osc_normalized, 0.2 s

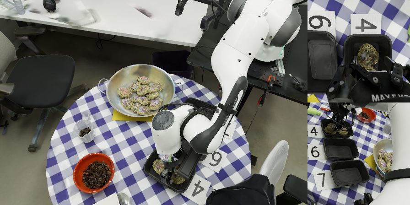R 715 -140 49, 3 20 -98, 100 -8 1, 81. Camera 1042 -60 958, -53 -28 -80, -47 88 0

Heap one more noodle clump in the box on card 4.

[-0.046, -0.072, 0.216, 0.022, 0.021, -0.045, -0.85]
